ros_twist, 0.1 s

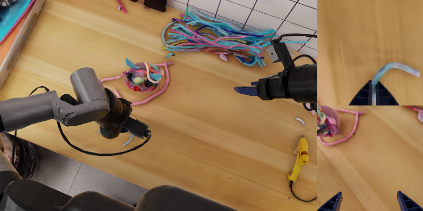R 478 -96 204, 1 60 -80, 62 -63 -47, 62. L 282 195 33, -3 -27 -96, -100 9 0, 4. Camera 122 25 1164, 23 9 -97, 36 -93 0

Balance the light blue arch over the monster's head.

right_twist: {linear: {x: 0.000, y: 0.000, z: 0.000}, angular: {x: 0.00, y: 0.00, z: 0.00}}
right_gripper: {position: 0.063}
left_twist: {linear: {x: -0.004, y: -0.001, z: 0.051}, angular: {x: 0.00, y: 0.00, z: 0.00}}
left_gripper: {position: 0.000}
